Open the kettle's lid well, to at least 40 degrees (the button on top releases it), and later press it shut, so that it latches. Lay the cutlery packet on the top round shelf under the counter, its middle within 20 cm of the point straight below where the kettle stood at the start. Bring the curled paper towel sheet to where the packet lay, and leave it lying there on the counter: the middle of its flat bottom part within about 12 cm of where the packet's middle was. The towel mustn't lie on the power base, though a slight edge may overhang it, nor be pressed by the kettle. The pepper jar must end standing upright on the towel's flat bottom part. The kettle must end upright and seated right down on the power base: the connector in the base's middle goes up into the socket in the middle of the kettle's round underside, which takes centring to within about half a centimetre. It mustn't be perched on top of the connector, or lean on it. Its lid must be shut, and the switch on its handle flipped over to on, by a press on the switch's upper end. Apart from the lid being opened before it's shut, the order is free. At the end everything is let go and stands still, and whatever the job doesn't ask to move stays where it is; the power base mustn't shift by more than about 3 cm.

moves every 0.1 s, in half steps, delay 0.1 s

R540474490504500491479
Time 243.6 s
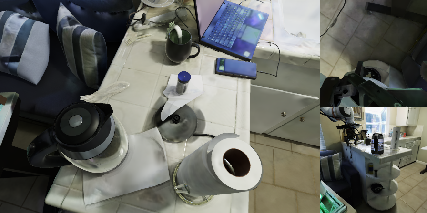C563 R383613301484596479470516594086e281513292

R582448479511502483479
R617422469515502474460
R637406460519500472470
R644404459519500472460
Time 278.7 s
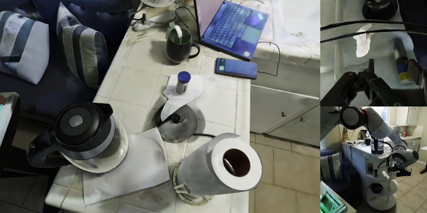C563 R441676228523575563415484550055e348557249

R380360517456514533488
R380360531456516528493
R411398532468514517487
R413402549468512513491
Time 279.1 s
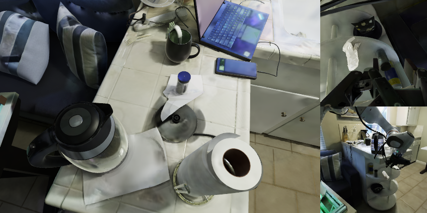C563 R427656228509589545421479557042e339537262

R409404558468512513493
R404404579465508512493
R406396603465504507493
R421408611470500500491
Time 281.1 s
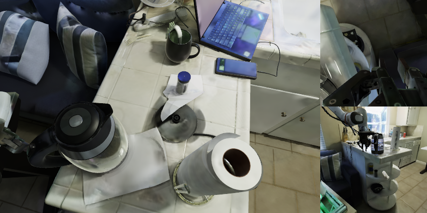C563 R404624283499600497414501551025e293513291

R542488573486488487500
R553486578486488487500
R550490568490490490500
R562494569492490489500
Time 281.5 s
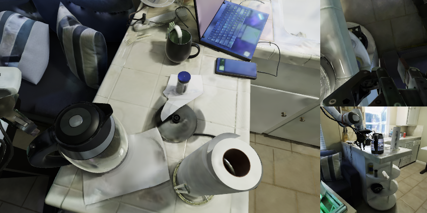C563 R408622293503599489411508546025e294513293

R573498568490490490500
R583498573489488488500
R574500565493490490500
R577500567494492489500
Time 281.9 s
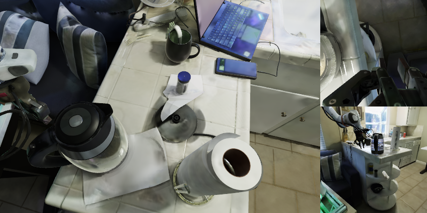C563 R415621301507598482410514541025e300514294

R583500565495492487500
R591498567494492485500
R578500560496492488500
R582500563497494486500
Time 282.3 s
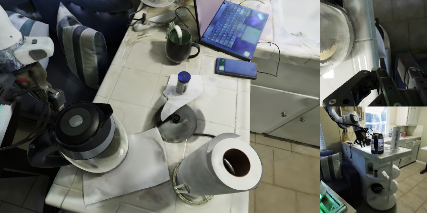C563 R425621308513596477409521536025e308515295

R586500563497494486500
R595498567497494481500
R580500559499494485500
R583500562500494484500
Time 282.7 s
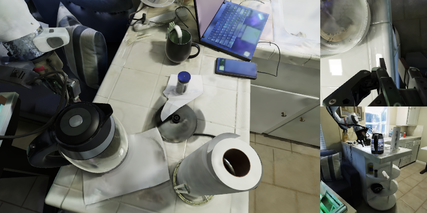C563 R435620315519594473410528533025e316517296

R588498562501494481500
R597496566499494478500
R580498559501496481500
R582500560503496480500
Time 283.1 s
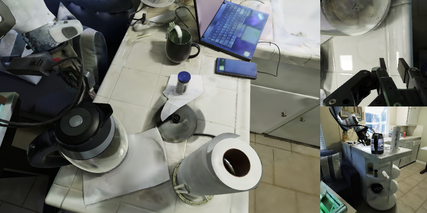C563 R446620320528591470412536531025e324520297

R587500560504496478500
R597496561503496476500
R581498554503496480500
R584500555502496478500
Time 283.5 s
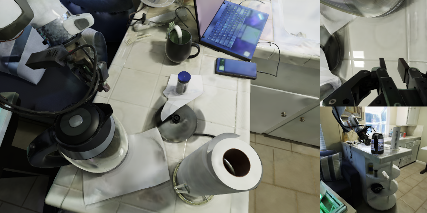C563 R457619326537588469416545530025e330524299

R591502555503494476500
R600500560504494473500
R583504553505494479500
R585506552505496479500
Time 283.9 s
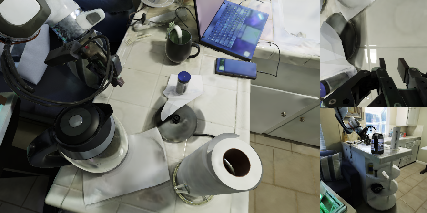C563 R469618331546583469421555528025e337529301

R592508553506496477500
R597508554504496473500
R584510550504496478500
R576518543504494482500
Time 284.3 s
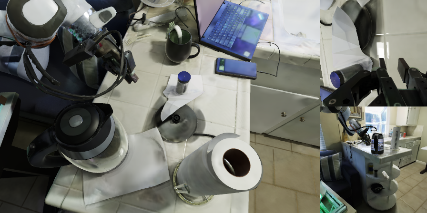C563 R480619335555578469428563529025e343534303

R566522537506494486500
R560522531505494488500
R552520529505494488500
R543516529504494491500
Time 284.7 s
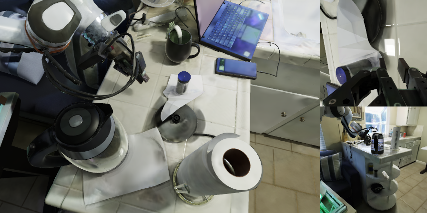C563 R489622336559574469432567529025e349540305

R537512530504494491500
R530510531503494494500
R528508530503494494500
R527510529503494494500
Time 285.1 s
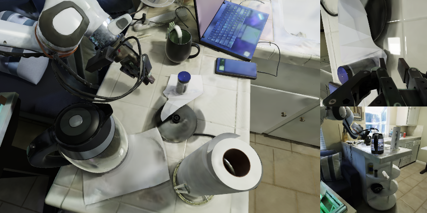C563 R493624337561573469433569529025e352544306

R526510527503494494500
R521508527503494494500
R514506526504494495500
R510502527504494495500
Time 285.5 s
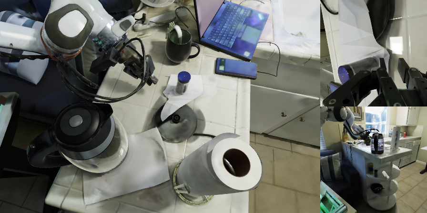C563 R495625337562572469434570529025e353546307

R507500526503494496500
R507500526503494496500
R505500527503494496500
R503502523
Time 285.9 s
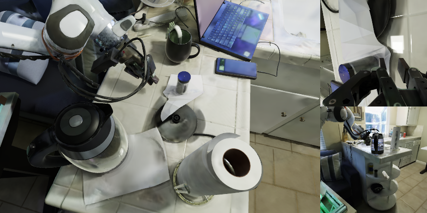C563 R496625338564571470435570529025e354546307

R501502515
R501502506
hold
hold
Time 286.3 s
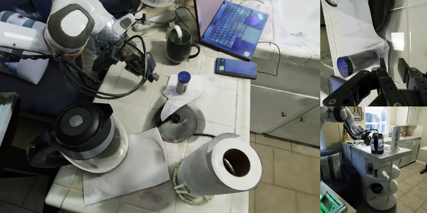C563 R496625341565571472435571528025e354547309

hold
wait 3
R518518491
R534534484
R536536483
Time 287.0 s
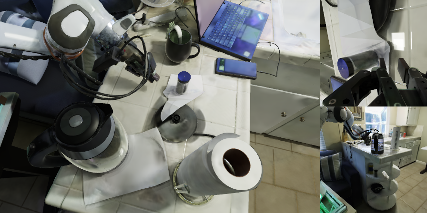C563 R497626340565570471435571528025e354548309

R541542483
R540540485
R538534486
R531524490501496502500
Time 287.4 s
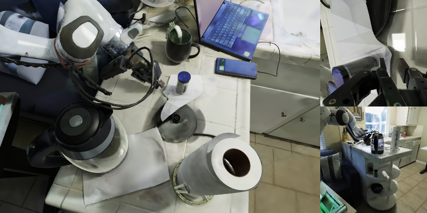C563 R502632337565571471436571530025e358553308

R527520492
R523516492499494503500
R520516494499494503500
R514512497
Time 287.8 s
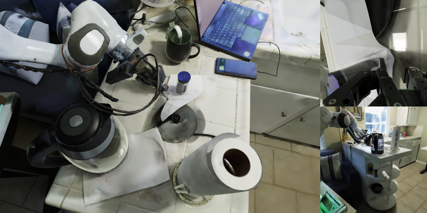C563 R505635336565570472436571530025e360557308

R515508494
R517506493
R520506491
R519506492
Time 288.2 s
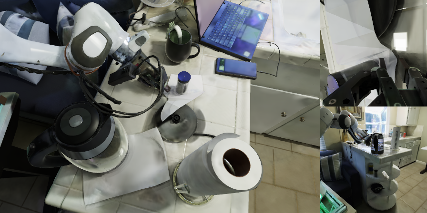C563 R507636335566570472436571529025e361559308

R512506493
R507506496
R504506498500498504475
R502506499500498504475
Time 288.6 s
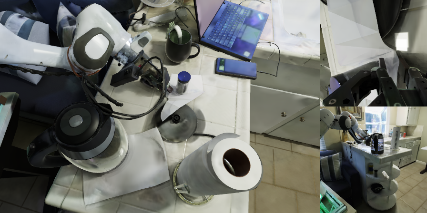C563 R509636335566570472437572529023e362561308

R500506500498498505477
R501504497498498505487
R499502498499498503489
R499502498499500503489
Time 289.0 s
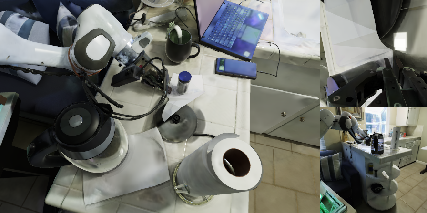C563 R509636335565571473435571528011e362561308

R497502499500500500489
hold
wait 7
R477500508500512500490
R457500517500520500490
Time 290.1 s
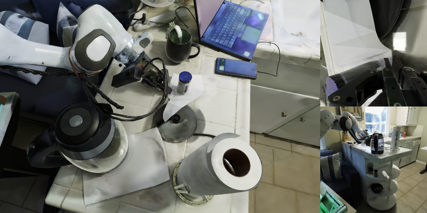C563 R509637335565571473435570528011e362561308

R429498529498532501490
R408496536498538501490
R413496529498532501490
R405498522498534501490
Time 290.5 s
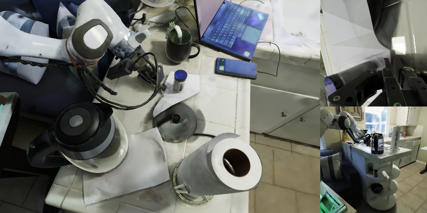C563 R503637339561571465439570537011e361560312

R399498511498536501490
R413496499498530501490
R404498499498530501490
R397496499499532503490
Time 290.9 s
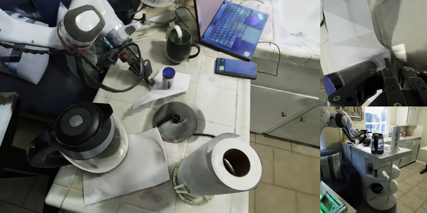C563 R492637344556571456445571544011e357556317

R409496495501528502490
R400498495501528502490
R393498492501528502490
R405496488501524502490
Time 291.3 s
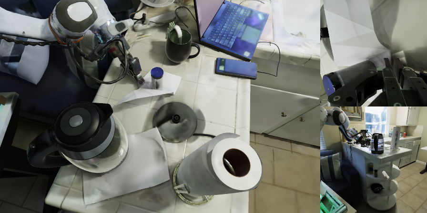C563 R482637346550571450451571551011e353551320

R397496485501524502490
R393496483501524502490
R404496482501522502490
R404496479499520503490
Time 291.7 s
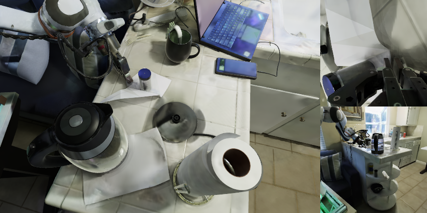C563 R471637346545571445456571555011e349546320

R412496477501516502490
R419496476501516502490
R424496477501514502490
R437496480501512502490
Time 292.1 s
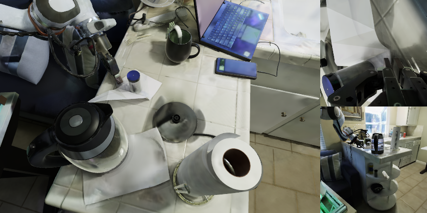C563 R462637345541571443459571558011e345542320

R443496483500510500490
R450496484500508500490
R453496484500508500490
R455496484501508502490
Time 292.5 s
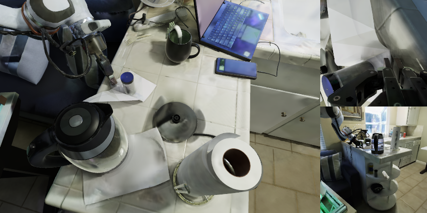C563 R457637344540571441461571559011e343539320

R455496484501508502490
R455496484501508502490
R458496486501508502490
R464496488500508500490
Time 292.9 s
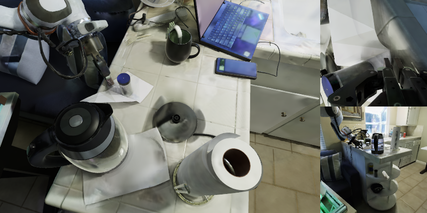C563 R454637343539571441461571559010e341538319

R469496489500506500490
R475496491
R476496490
R477496492
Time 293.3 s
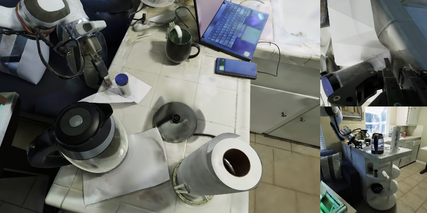C563 R453637342539571441462571560010e341537319

R480496493
R486496494
R491496496
R495496496
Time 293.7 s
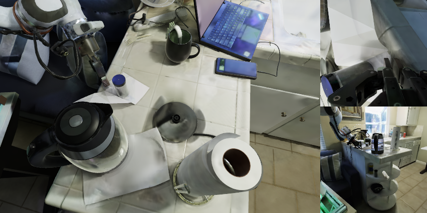C563 R451637342538571440463571560010e340536319

R498496496
R502496499
R503496501
R504496503
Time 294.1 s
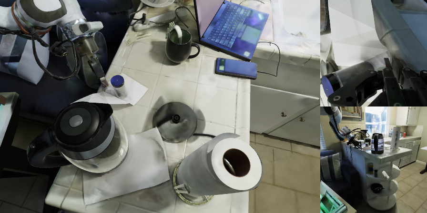C563 R450637341537571440463571560010e339536319

R504498503
R504498503
R504498503
R504498503
R504498503
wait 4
R503500501500500500518
R503500501500500500518
R503500501500500500517
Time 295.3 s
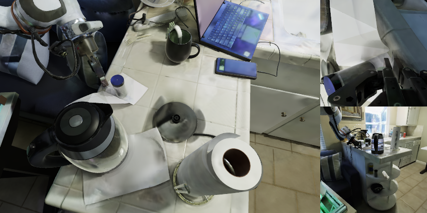C563 R450636341537571440463571560014e339536319

R503502501501500502509
R499508503
R499508503
R499508503
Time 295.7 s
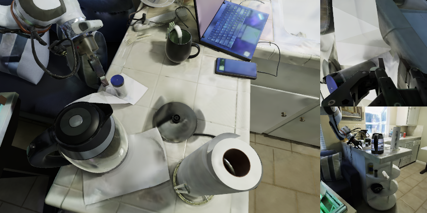C563 R450636341537571440464571561028e339535319

R499508503
R499508503
R501508502
R501508502
R497482515491494505500
R493456529481490508500
